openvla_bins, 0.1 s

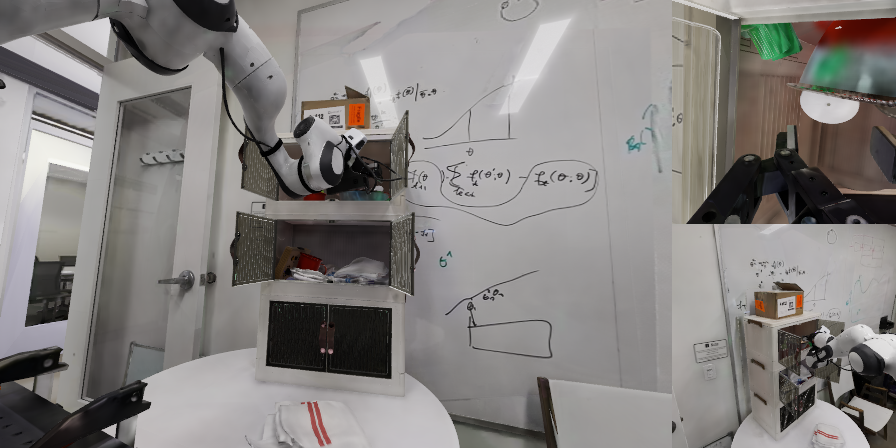R 125 -145 933, 62 28 73, -78 11 62, 56. Camera 415, 3 -99 10

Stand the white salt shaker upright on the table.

130 131 130 128 128 128 165
